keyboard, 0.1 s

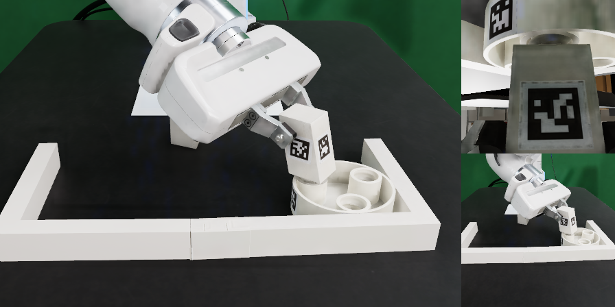R 67 230 497, 70 51 -50, 58 -1 81, 34. Camera 312, 1 47 88, 100 -2 0

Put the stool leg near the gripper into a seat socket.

> d1 w1 e2 x34
